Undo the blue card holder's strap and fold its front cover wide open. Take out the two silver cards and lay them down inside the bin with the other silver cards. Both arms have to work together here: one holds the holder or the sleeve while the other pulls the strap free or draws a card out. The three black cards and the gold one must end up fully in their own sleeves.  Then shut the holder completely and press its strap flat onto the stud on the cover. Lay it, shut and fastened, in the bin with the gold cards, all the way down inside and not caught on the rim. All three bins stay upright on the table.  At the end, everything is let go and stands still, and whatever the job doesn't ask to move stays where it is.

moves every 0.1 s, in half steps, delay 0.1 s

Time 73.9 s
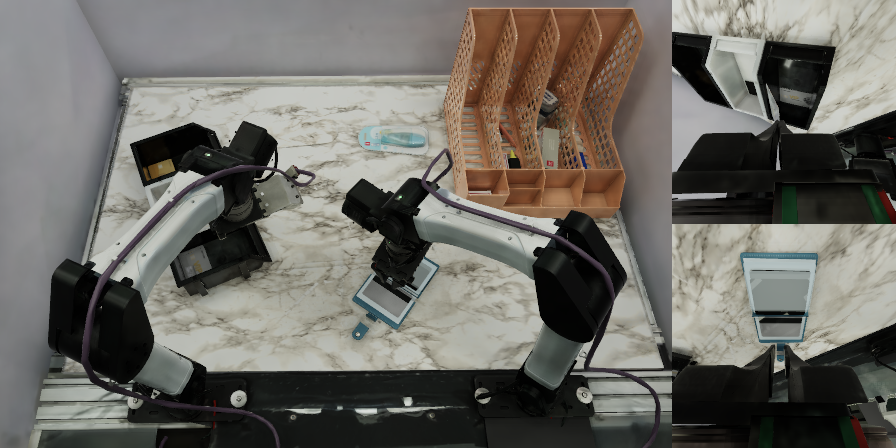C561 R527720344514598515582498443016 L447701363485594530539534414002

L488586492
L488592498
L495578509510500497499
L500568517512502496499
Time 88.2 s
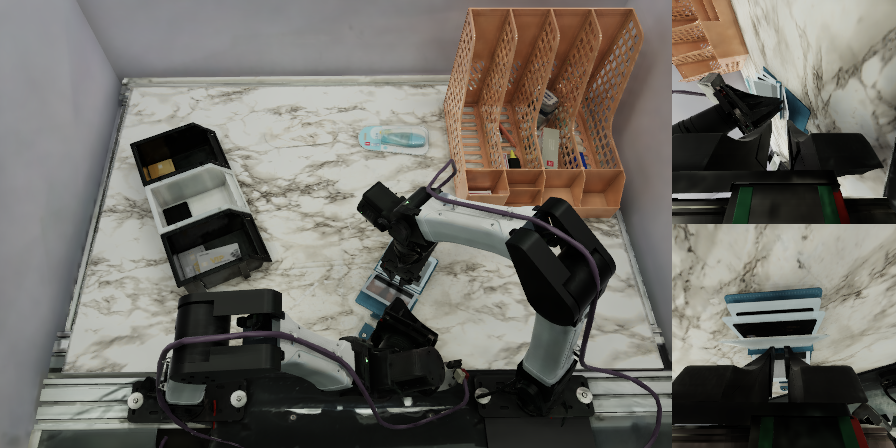C561 R532735351513598516582498443016 L530726333545551573476586455025

R508516488495502496500 L478534490497500516500
R508516488495502496500 L479528493497502514500
R508516488495502496500 L482520496498502512500
R508516488495502496500 L489508496499502508500
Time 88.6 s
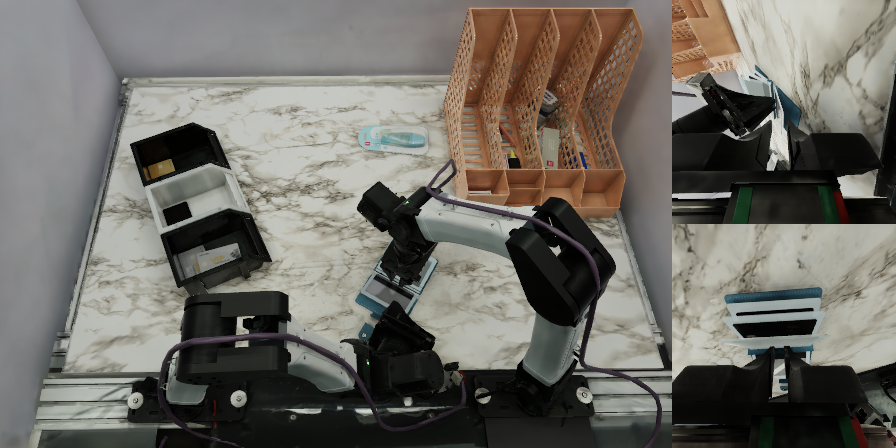C561 R532735351513598516582498443016 L529729333542553573474585454025

R508516488493502495500 L491506497
R508516488495502496500 L495504496
R508516488495502496500 L497502497
R508516488495502496500
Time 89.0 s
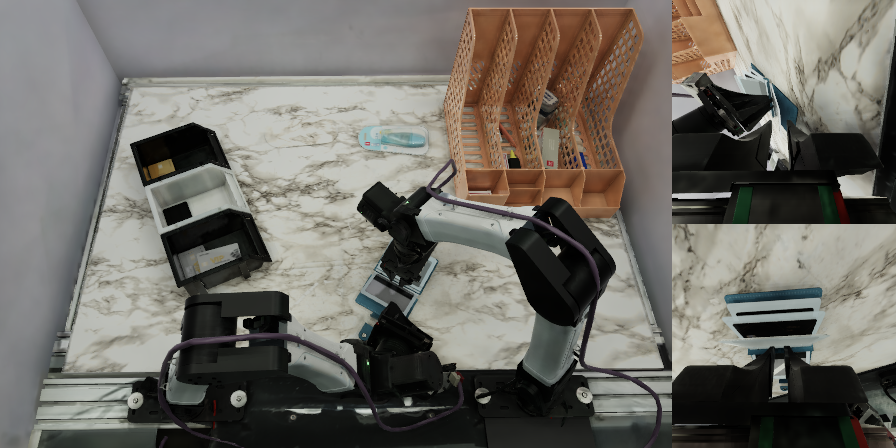C561 R532735351513598516582498443016 L528730333541555573471584453025

R508516488495502496500
R508516488495502496500
R508516488495502496500
R508516488495502496500 L502496501
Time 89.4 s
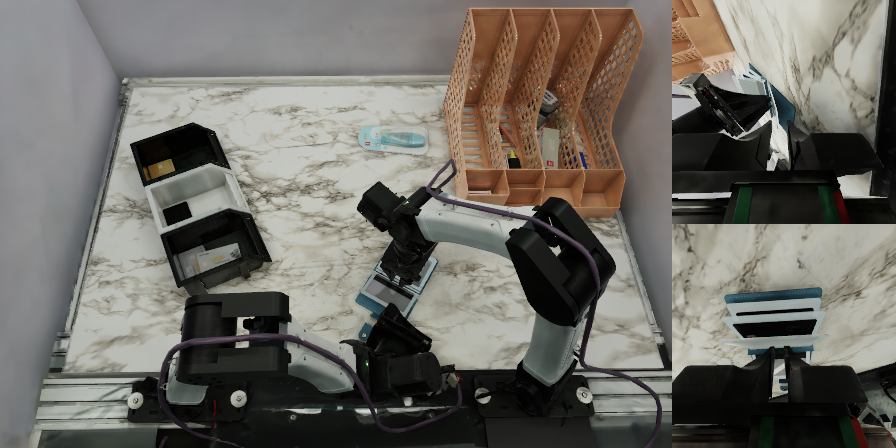C561 R532735351513598516582498443016 L527731332541555573470583453025

R508516488493502495500 L502496501
R508516488495502496500 L502496501
R508516488495502496500
R508516488495502496500
R508516488495502496500 L507496505
R508516488495502496500 L512496508
R508516488495502496500 L517494512
R508516488495502496500 L522494516
R508516488495502496500 L529492519
R508516488495502496500 L532490524
R508516488495502496500 L533490526
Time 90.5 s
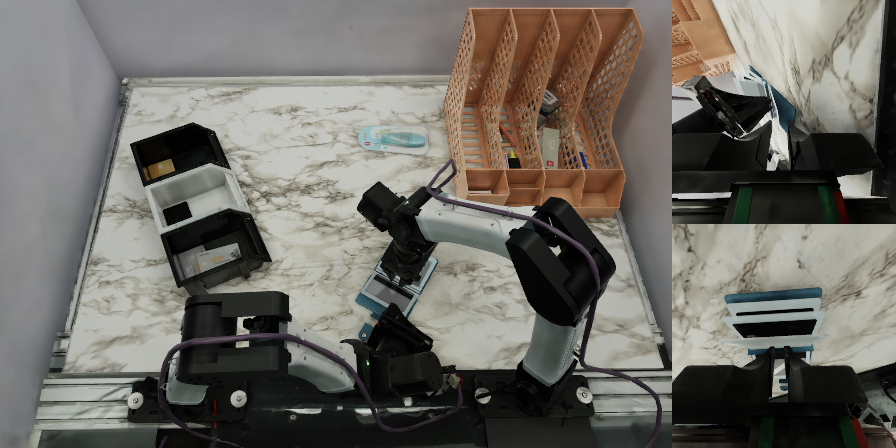C561 R532735351513598516582498443016 L528730332542556572470583453025

R508516488495502496500 L529492525
R505486491498498495500 L524490521
R503456492499496496500 L519486517
R503456492499496496500 L516488516
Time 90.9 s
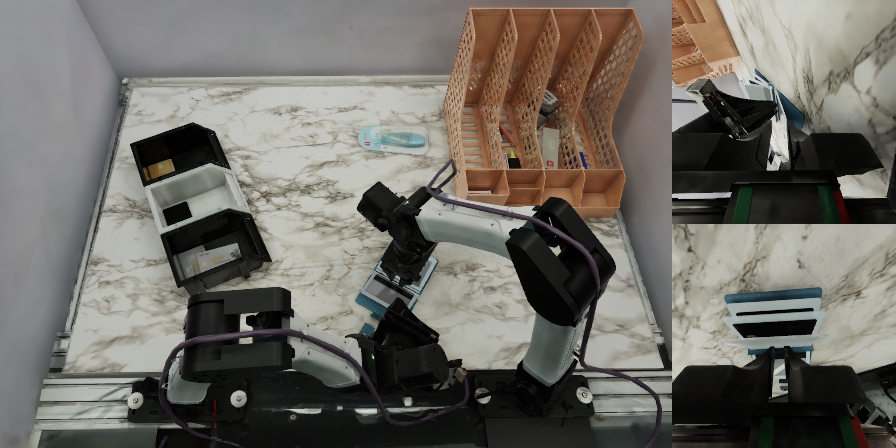C561 R532735351513598516582498443016 L531729334542555572470583453025

R502432505503494497518 L514490514
R502408520507492498518 L514490514
R514410550511492500514 L514488514
R529420569510494501500 L514490514
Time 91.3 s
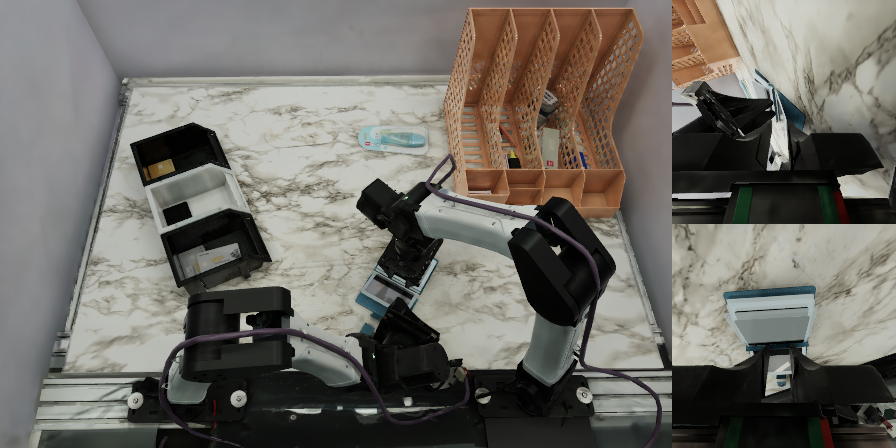C561 R533732351515598515583495445034 L531729335542556572470583453025

R544438573508496501500 L514490514
R552448575506496500500 L512492513
R546454575504492499500 L506498506
R541460576504492499500 L499506502
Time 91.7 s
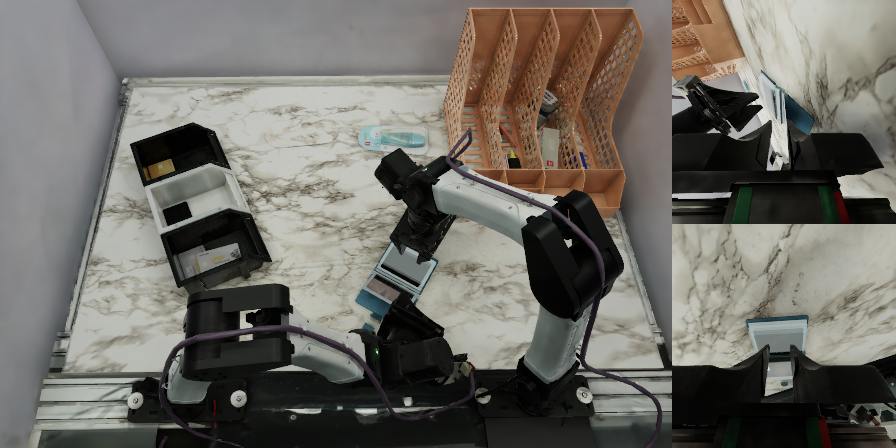C561 R540727362515597517583497444034 L533727336542554572472584453025

R526466554503492499500 L497496508
R510468527502492501500 L498480516
R497466508504492501500 L501468526500500500510
R490466503504492501500 L504456531501500498510
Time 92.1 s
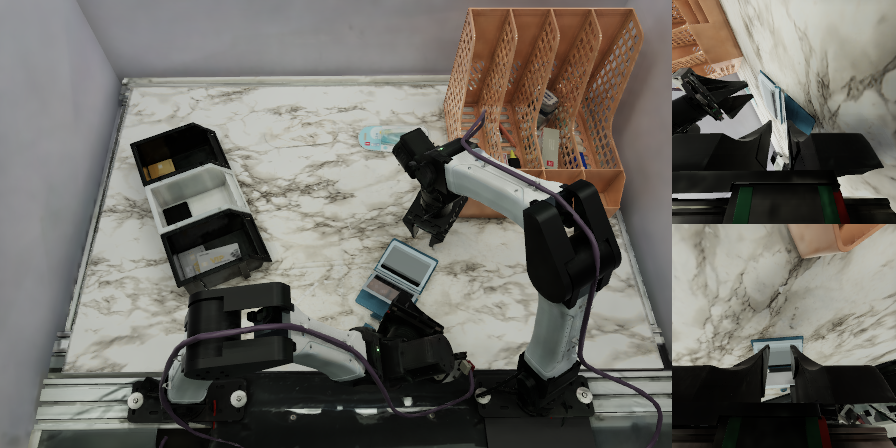C561 R546727370516597516583495444034 L532727338541556572470583453025

R488466504505494504500 L510450533499500496514
R488466504505496504500 L514444532500502494507
R488468504505498504500 L517446536501502492505
R490472503 L518452540501502492500
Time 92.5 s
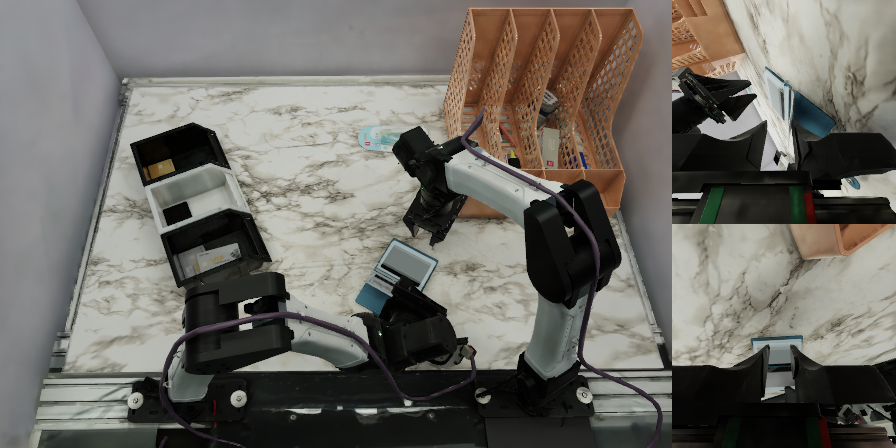C561 R546726371516597517584495446034 L533725343539557573469582453040

R494478500 L519464543501502492500
R496484499 L521474543500502494500
R498488499 L521486541502502494500
R497492501 L522498540502504494500
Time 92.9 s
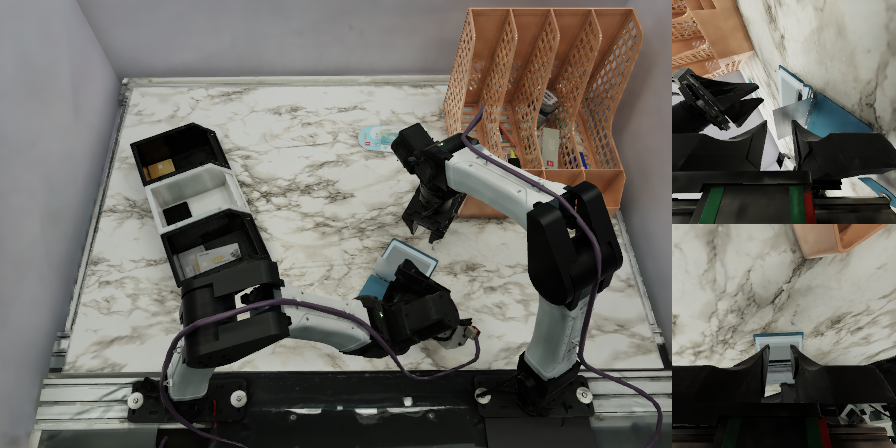C561 R545723370515597518584496446034 L534721350539556573470583452040

L518514532501504496475
L515518524499504496475
L505506491501504492481
L498494459501502490500
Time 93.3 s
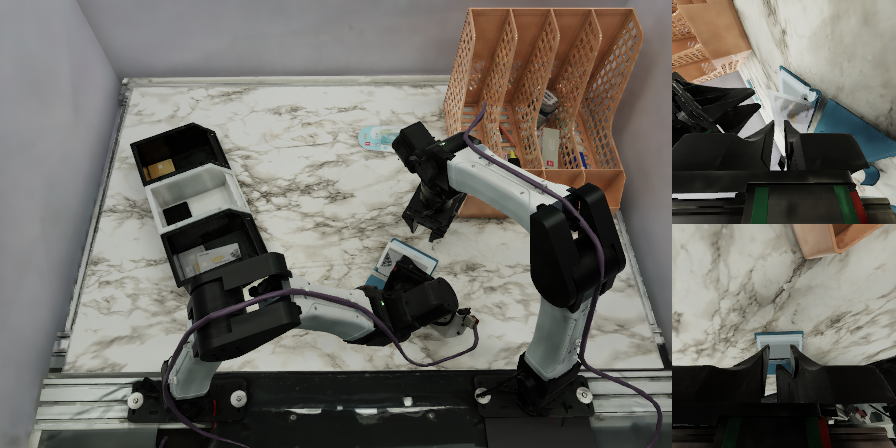C561 R545722371515597519584497446034 L535724355538557572468582452016

L484496442501502490500
L470504434503500492500
L462504444502498488500
L462498463503494484500
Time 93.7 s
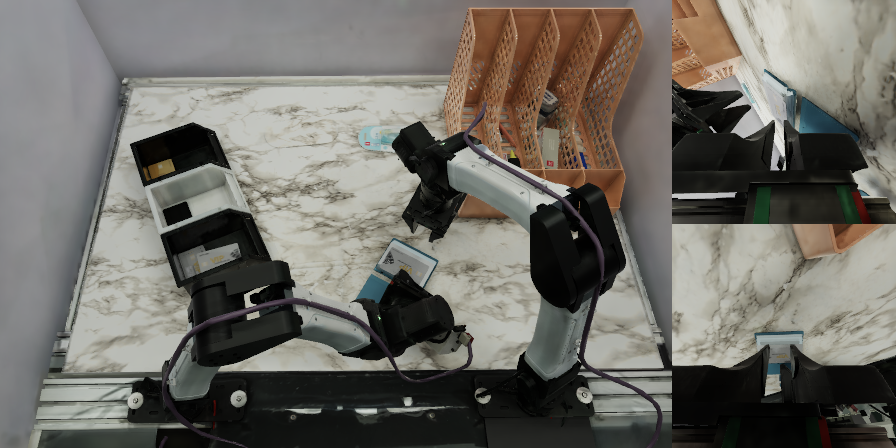C561 R545722371515597519584497446034 L533728348539559570464580453015

L472490477504492482500
R494510494 L485480488504492482500
R489516488 L496472492504494482500
R487522483 L498472493505494485500
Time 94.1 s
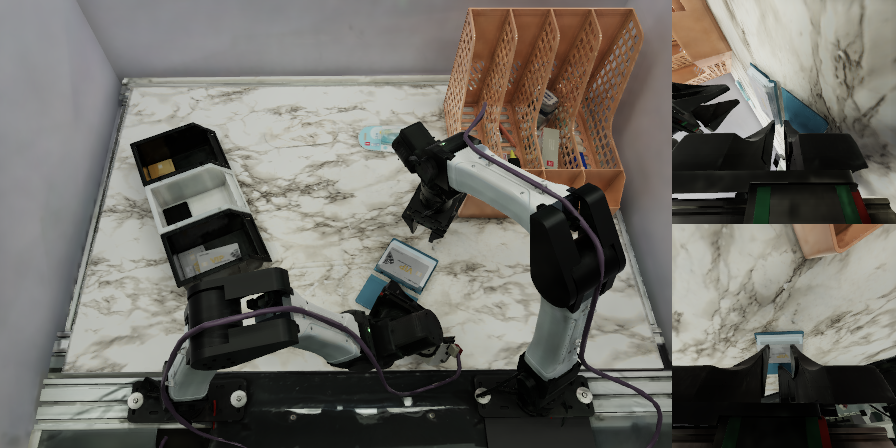C561 R544722370515597519585497447034 L529731345539559571464580452015

R493522485 L496474494505496487500
R498524482 L496476494505496487500
R500522483 L498478495502496488500
R498524480 L499484497501496492500
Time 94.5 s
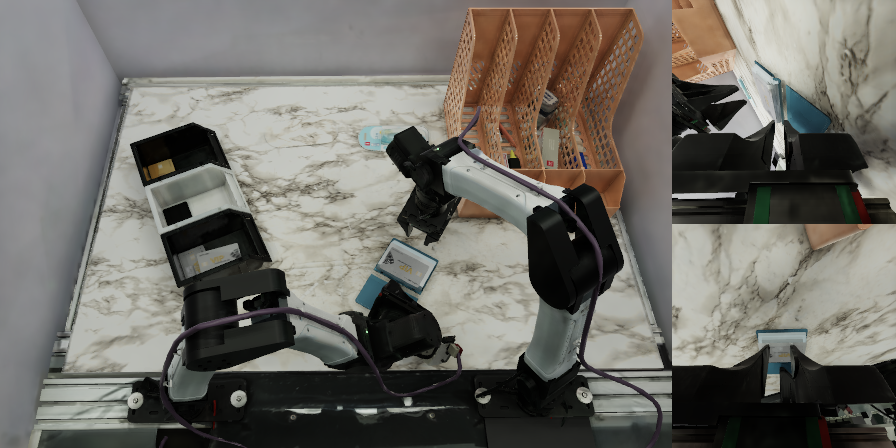C561 R542723369514597519585498447034 L529729345540557572468582453015

R497526478 L501494498
R498524480
R501518485 L498506499
R504514489 L498506499
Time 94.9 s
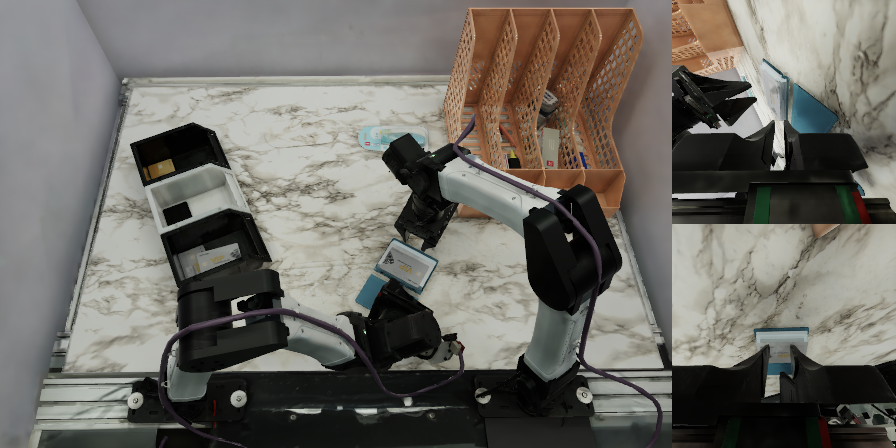C561 R541726367514597519585498447034 L529727344541555573472584453015

R505510491 L498506499
R508510490 L498506499
R508510490 L498504499
R508510490 L498504499
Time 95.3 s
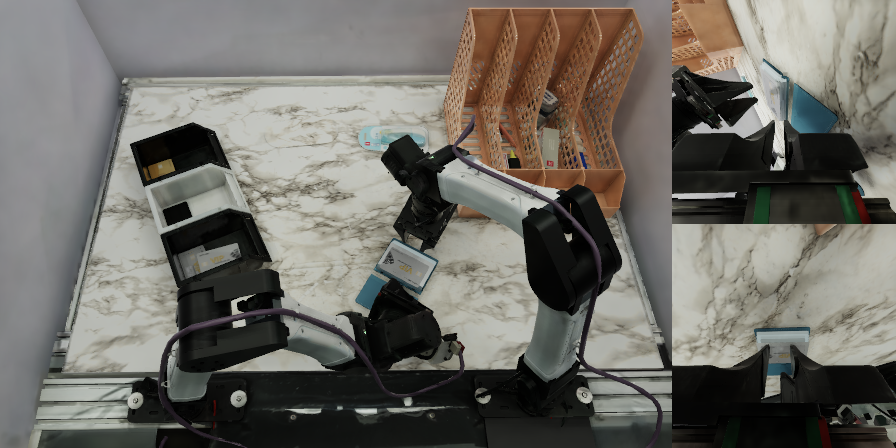C561 R541726367514597519585498447034 L529727344541555573472584453015

R507508492 L498506499
R503504497 L498504499
L498504499
L500504500
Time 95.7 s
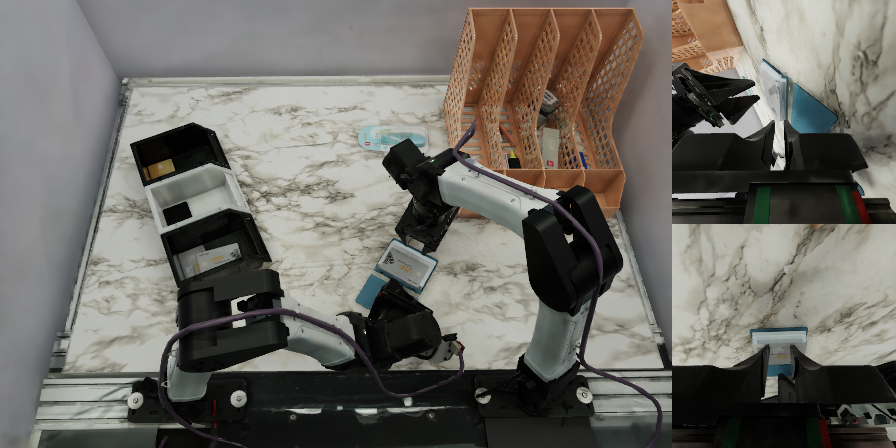C561 R542727366514597518584497446034 L529727344541555573472584453015

hold
hold
hold
hold
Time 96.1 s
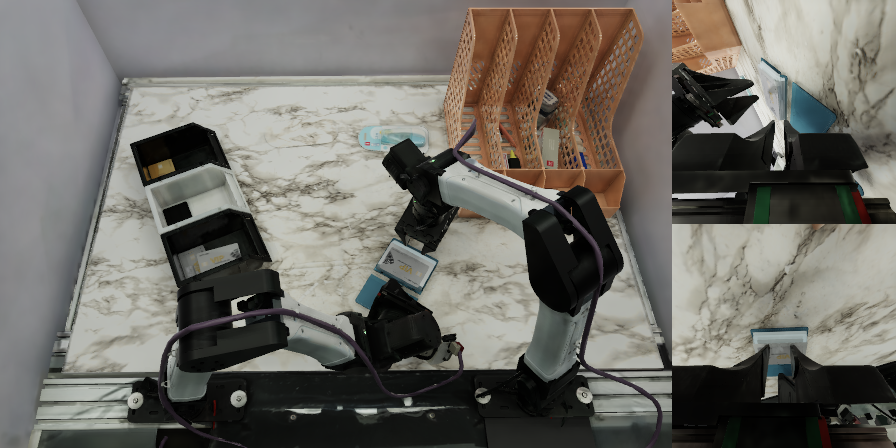C561 R541727366514597518584498446034 L528727344541555573471583453015

R499504497501498498500 L506504506
R496508494501496498500 L512506515
R494512494501494498500 L516510521
R494514494501492498500 L523510525
R496510499 L522504522
R499506502 L519496517
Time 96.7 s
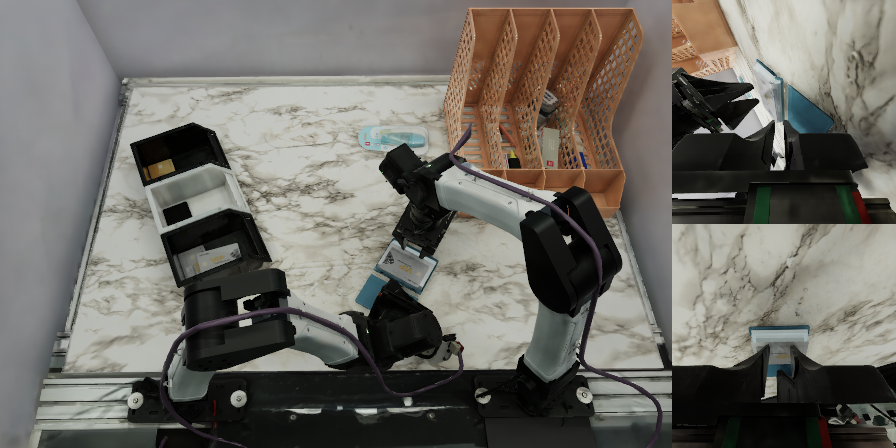C561 R540729364514597519585498448034 L529730345539557573469582452015

R501506504 L519492511502500494500
R501510503 L520492509503502492500
R501514503 L518492509503502492500
R504518501 L516494510502502494500
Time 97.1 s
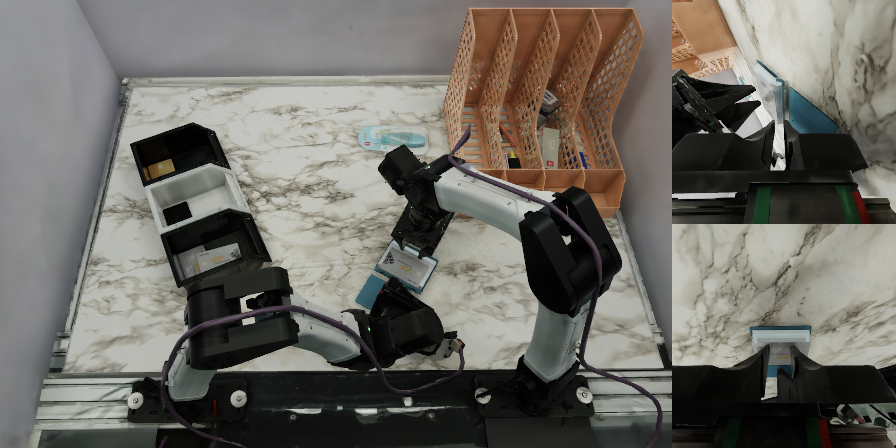C561 R540729365514597519586498448034 L529730346539556573470583452015

R504520499497498497500 L512494508
R506522496495498496500 L510496508
R508524494494498494500 L507496505
R510526491492496493500
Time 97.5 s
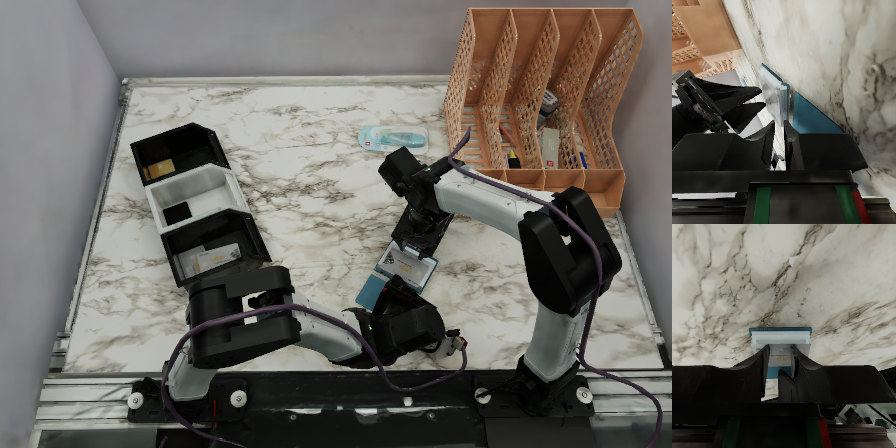C561 R540730364513597520586499448034 L531729347541555573471584453015

R509526493492496493500
R508524494494496494500
R508524494494498494500
R508524494494498494500
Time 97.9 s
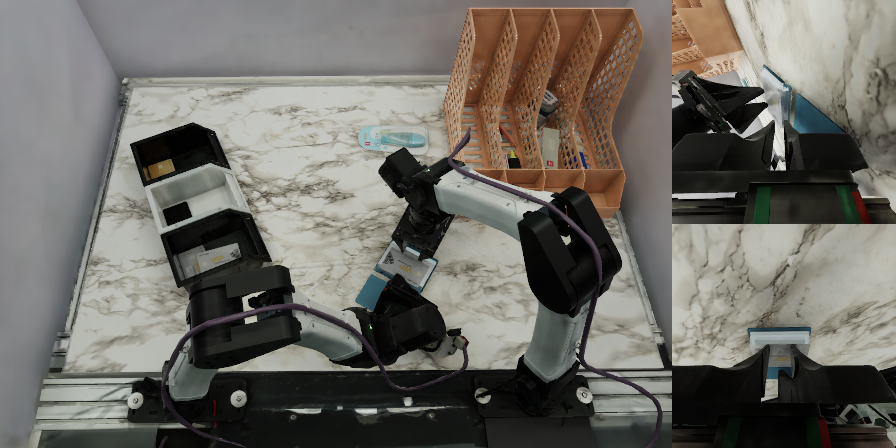C561 R540730364514597519586498448034 L531729347541555573471584453015

R506522496493498495500
R506520496493496495500
R506520496493498495500
R506520496493498495500
R506520496495498496500
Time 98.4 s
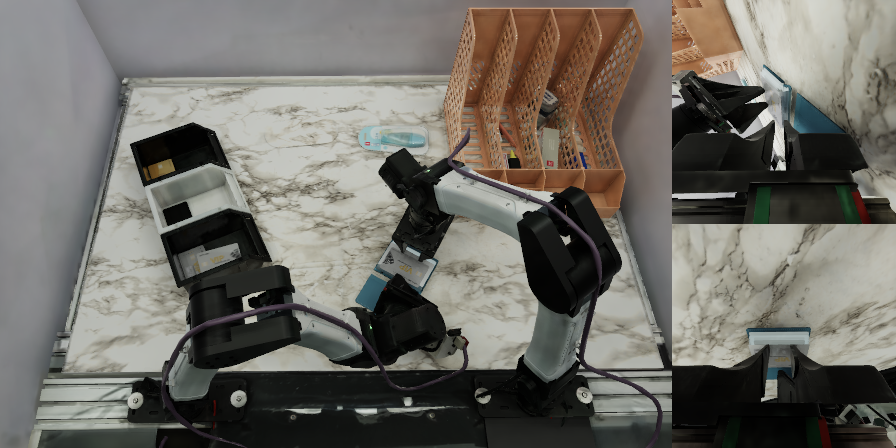C561 R540731364514597519586498449034 L531729347541555573471584453015

R506518496495498496500
R506518496495498496500
R506518496495500496500
R506518496495500496500
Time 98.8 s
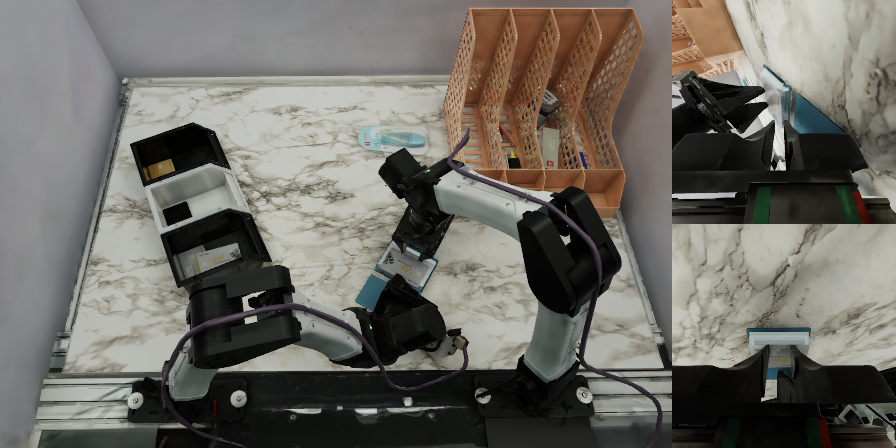C561 R540731364514597519586498449034 L531729347541555573471584453015

R506520496493500495500
R506518496495500496500
R506518496495500496500
R506518496493500495500 L499504502
R506518496495500496500 L501506504
R506518496495500496500 L504508508
R506518496493500495500 L505508510
R506518496495500496500 L509506512
R506518496495500496500 L509504512
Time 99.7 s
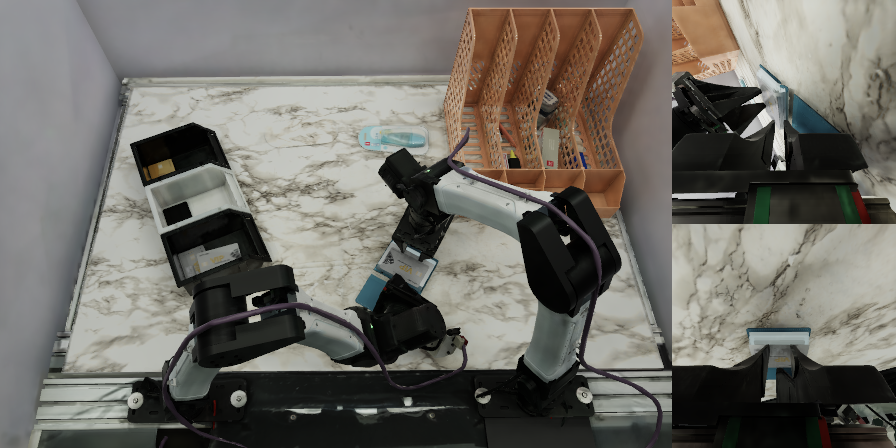C561 R540731364514597519586498450034 L531730348540556573470583453015

R506518496495500496500 L511502510
R506518496495500496500 L513502511
R506518496495500496500 L512498508
R506518496495500496500 L511496506500500494500
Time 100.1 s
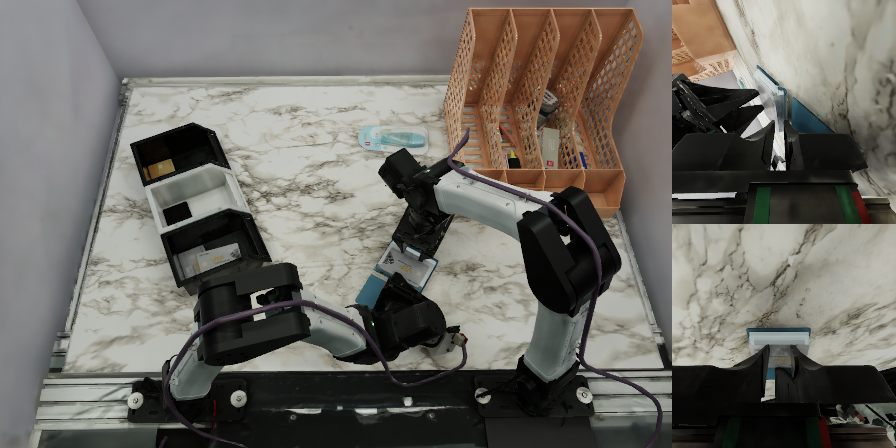C561 R540731364514597519586498450034 L531732350539556573469583453015

R506518496493500495500 L509494503500500494500
R506518496495500496500 L510494501500500494500
R506518496495500496500 L510494501
R506518496495500496500 L508494501
R506518496495500496500 L506496500
